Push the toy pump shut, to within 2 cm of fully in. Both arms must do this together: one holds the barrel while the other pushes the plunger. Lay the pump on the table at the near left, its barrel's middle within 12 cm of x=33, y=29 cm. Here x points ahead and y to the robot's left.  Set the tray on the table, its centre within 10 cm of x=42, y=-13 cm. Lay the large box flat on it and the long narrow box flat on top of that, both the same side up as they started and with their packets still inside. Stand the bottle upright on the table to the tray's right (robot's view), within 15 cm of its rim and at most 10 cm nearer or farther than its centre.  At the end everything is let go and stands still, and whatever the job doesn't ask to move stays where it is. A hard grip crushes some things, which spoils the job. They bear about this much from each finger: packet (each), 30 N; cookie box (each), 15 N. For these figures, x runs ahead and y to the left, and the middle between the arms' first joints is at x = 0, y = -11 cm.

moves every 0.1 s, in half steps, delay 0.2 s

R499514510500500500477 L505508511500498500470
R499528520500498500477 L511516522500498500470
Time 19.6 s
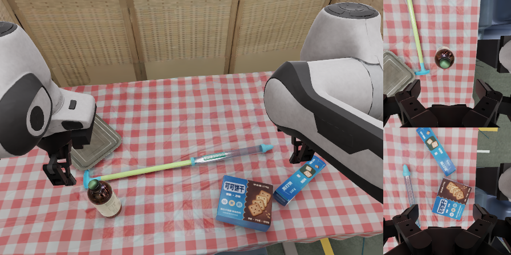C554 R557637332502600496512496401085e571548218 L435636317499600495509495401085e447548203

R499552536500498500478 L519530541502496500471
R500578548500496500493 L529544556502494500485
R499590550 L534552561500492500500
R501598553496494499500 L540562564498490498500
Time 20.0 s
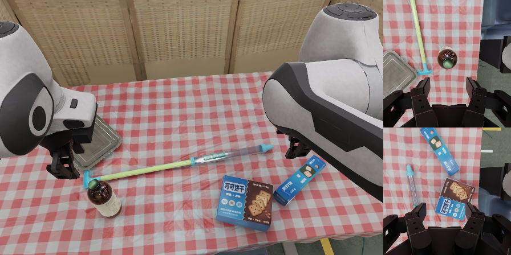C554 R557639335501600498512498401062e571547221 L436636320498600497509497400056e447547205

R503598555496492499500 L540564566496490497500
R505598557496492499500 L539564568496490497500
R508578545496492499500 L533550555496492497500
R508576547496492499500 L533554555499492496500
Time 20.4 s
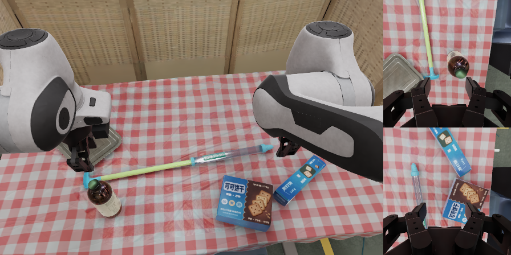C554 R556651343501600499513499401062e569543233 L440644327498600499512499401055e446544214

R507574553498492500500 L533560557499492496500
R506580561498492500500 L535568559501490496500
R507568551498492500500 L530558548498492498500
R507576553496492499500 L530566546498492498500
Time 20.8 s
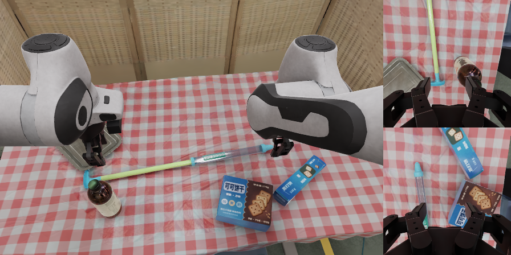C554 R556661349501600500515500401062e568541246 L443651335498600499514499401055e446541225

R507580557498492500500 L530572546498492498500
R506586563498492500500 L530580548498492498500
R505574553498492500500 L525568538498494498500
R505578553498492500500 L524578535498494498500
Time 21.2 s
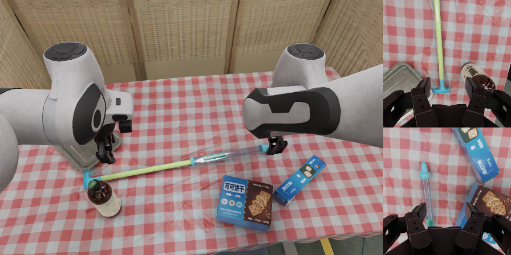C554 R556670356500600501516501401062e567541259 L446659341498600500517500401055e445540236

R503580557498492500500 L522586535498494498500
R502580559498492500500 L522592535498494498500
R504564545498494500500 L517572526
R505556539 L513568522
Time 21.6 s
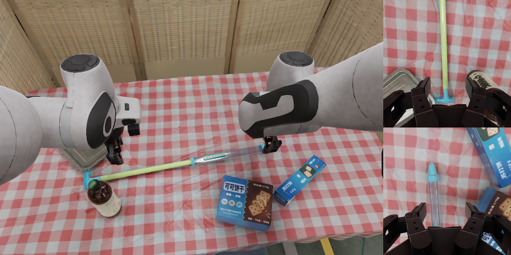C554 R556680363500600501519501402062e565543272 L448669345499600500518500402055e445541247

R504546531 L512560520
R505538527 L510556517
R505530523 L508548513
R506524517 L507544511
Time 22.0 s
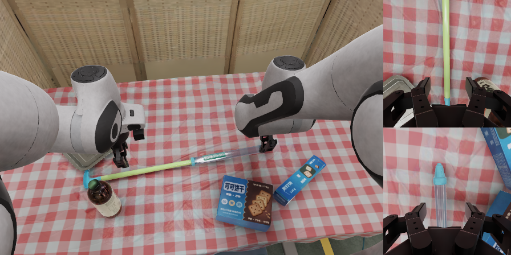C554 R555687368501600501519501402062e564546282 L450678347500600499519499402055e444542256

R505518511 L507540511
R505514509 L505536511
R505514507 L505534511
R505514507 L505534509
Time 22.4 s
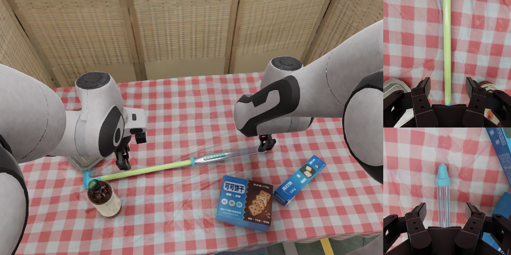C554 R555689369501600501519500402062e564547284 L450683348500600499519499402055e444544261

R505512505 L505534509
R503510504 L505532509
R500506502 L505526509
L505520509
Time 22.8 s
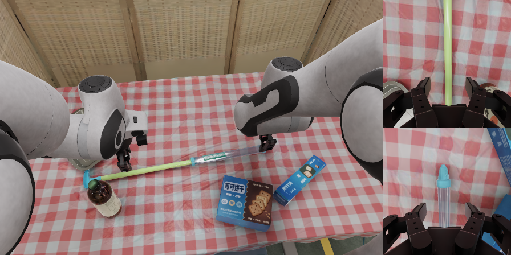C554 R556690370501600500521500402062e564547285 L450686348500600499519499402055e444544264

L505516509
R498496500 L503514506
R498496500 L503512504
L504510503
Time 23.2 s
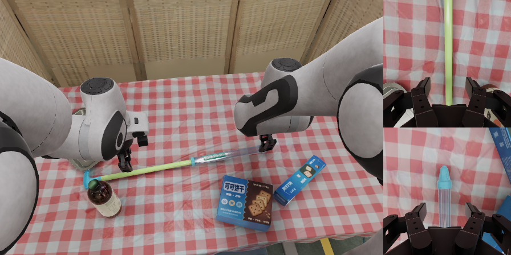C554 R556691370501600500521500402062e563548286 L450688348500600499520499402055e444545266

L502506502
hold
hold
hold
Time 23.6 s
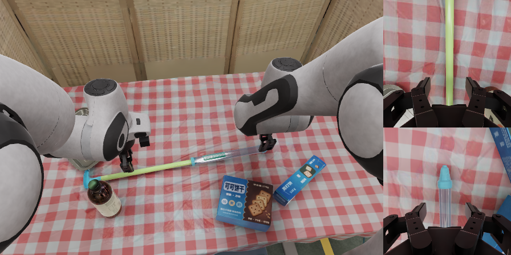C554 R556691370501600500521500402062e563548287 L451689349500600499520499402055e444546267

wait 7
R500510498
R502522500
R504546503
R503570504
R503584504
R504588503
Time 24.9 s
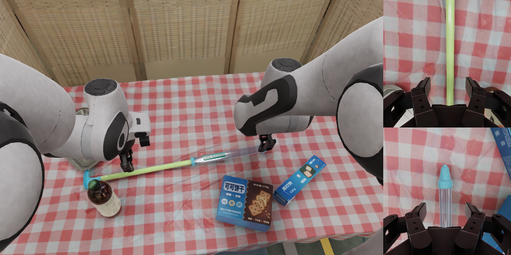C554 R556692371500600500521500402062e563548288 L451689349500600499520499402055e444546268

R502576502
R501564506
R501542510
R500526512
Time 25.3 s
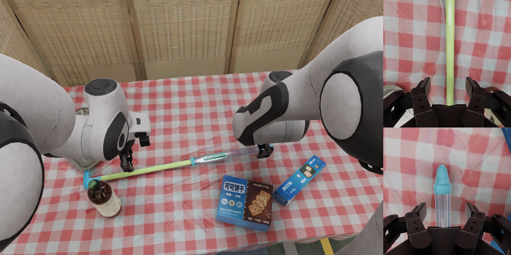C554 R557702369500600500521500402062e563552294 L451689349500600499520499402055e444546268

R498516514
R498512512
R499514510 L499500496
R499514508 L499500496
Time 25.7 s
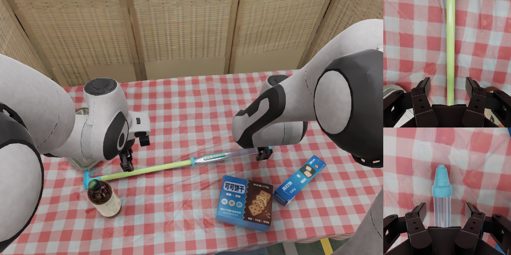C554 R557704370500600500521500402062e562554297 L451689349500600499520499402055e444546268

R501514508500498500460 L499500496
R501512506500498500460 L499500496
R501508504500500500460 L499500496
R500504502500500500460
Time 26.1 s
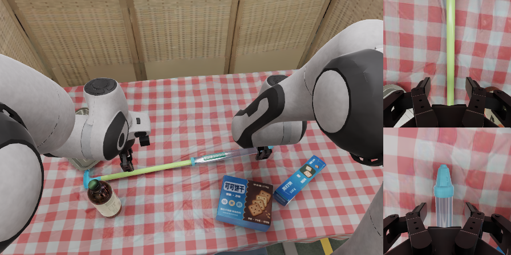C554 R557705370500600500521500402053e562554298 L451689349500600499520499402055e444546267

R500500500500500500469
R498498500502500500475
R498496500500500500475
R498498498500500500475
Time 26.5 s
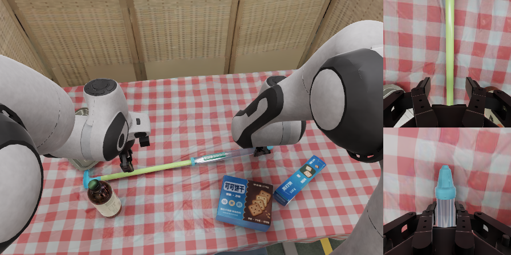C554 R557706371500600500521500402025e562555299 L451689349500600499520499402055e444546267

R500498498
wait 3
R510498501
R520498505
R541498511
R556498517
R572498524
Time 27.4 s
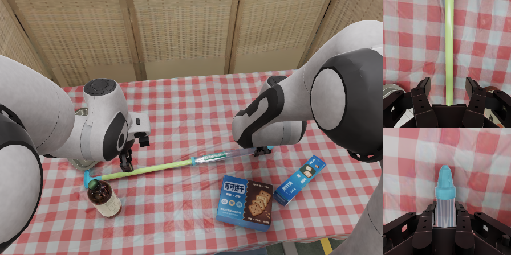C554 R558706371500600500521500402025e563555299 L451689349499600499520499402055e444546267

R573500526
R568502523
R556504519
R542504516
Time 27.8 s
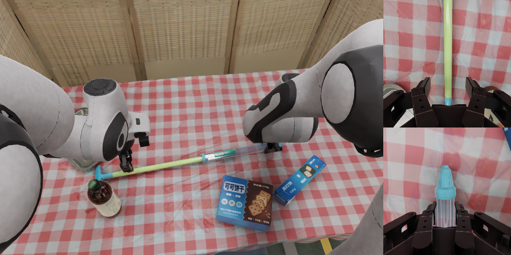C554 R568705374500600502521502402025e566555300 L451689349499600499520499402055e444546267

R533504512
R525504511
R523504509
R515502506
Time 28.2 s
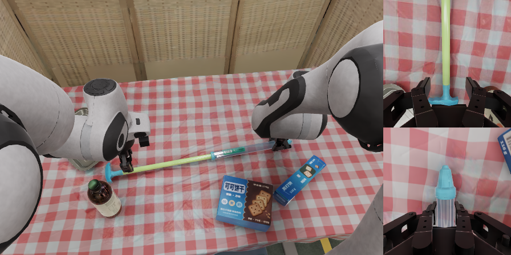C554 R574706377500600502521502402025e569556301 L451689349499600499520499402055e444546267

R517502506
R518502504
R521502507
R520502505
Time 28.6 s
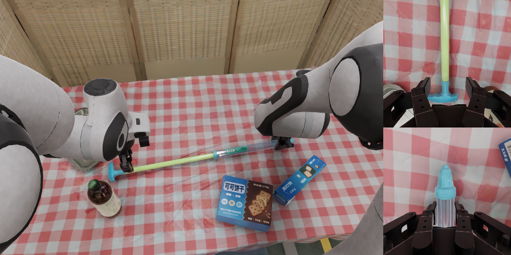C554 R577706378500600502521502402025e570557302 L451689349499600499520499402055e444546267

R516502504
R510502503
R506502501
R504502501
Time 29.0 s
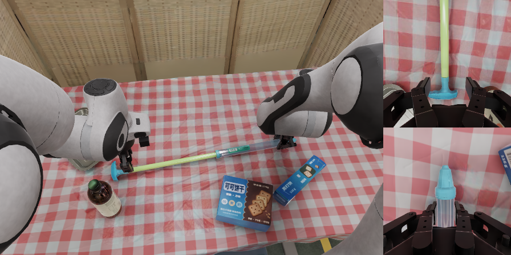C554 R579706378500600502521502402025e571557302 L451689349499600499520499402055e444546267

R504502501
R504502501
hold
hold
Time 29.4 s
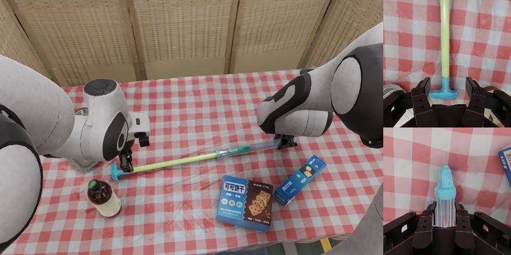C554 R579706378500600501521501402025e571557302 L451689349499600499520499402055e444546267

hold
hold
hold
hold
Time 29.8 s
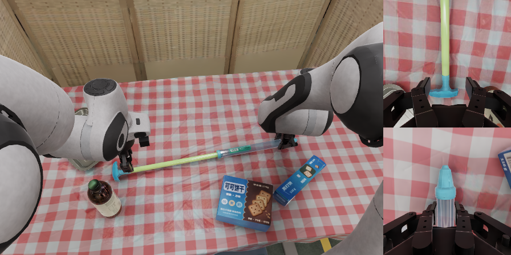C554 R580706378500600500521500402025e571557302 L451689349499600499520499402055e444546267

hold
hold
hold
hold
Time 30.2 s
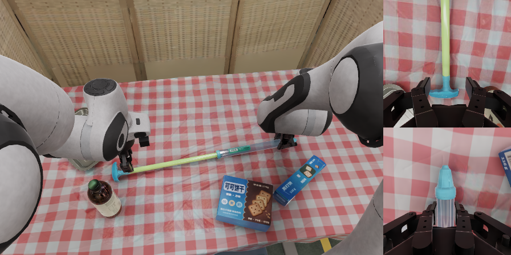C554 R579706378500600500522500402025e571558302 L451689349499600499520499402055e444546268

L500512502
L498524502
L497548504
L496572503
L497584508
L499586508
L499576510
L498564514
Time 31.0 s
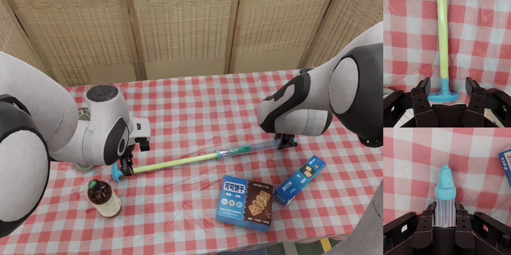C554 R579706378500600500522500402025e571558302 L451695348499600498518498402055e443548272

L496544518504496501500
L497528520504496503500
L497518520506496503500
L499512520506496501500
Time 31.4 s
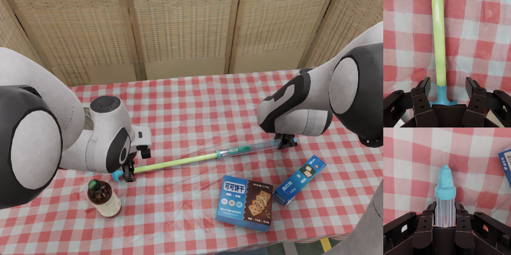C554 R579706378500600500522500402025e571558302 L451703347500600497518497402055e442551278

L500512518504496501500
L500512514504496501500
L500514512
L503512508
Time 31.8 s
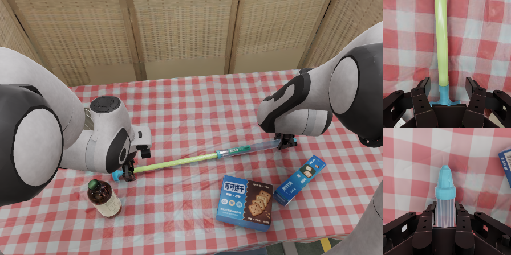C554 R579706378500600500522500402025e571558302 L450703348500600498519498402055e442551279

L503510504500498500460
L504504503500500500460
L500500502500500500460
L498496500500500500460
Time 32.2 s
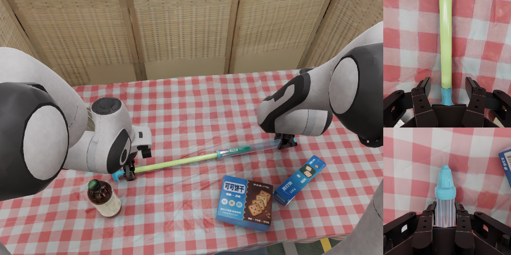C554 R579706378500600500522500402025e571558302 L450705349500600499520499402047e443553281

L498496500500500500474
L498496498500500500484
L498496498500500500484
L498496498500500500484
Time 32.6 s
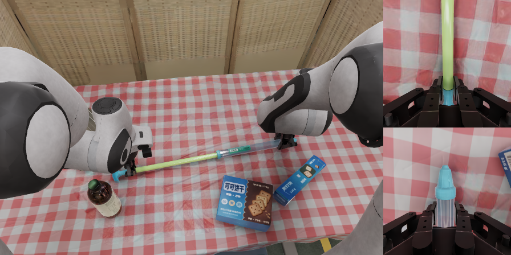C554 R579706378500600500522500402025e571557302 L450705350500600499520499402016e443553282

L498496498
L498496498
L498496498
L498496498
L510496499
L522496503
L547496508
L573494514
L596496519
L608498520
L597500517
L596506519
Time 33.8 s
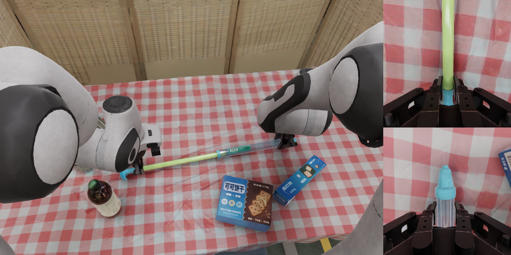C554 R579706378500600500522500402025e571557302 L459704351500600501521501402016e446553282

L596508519
L588510518
L594510518
L600510519
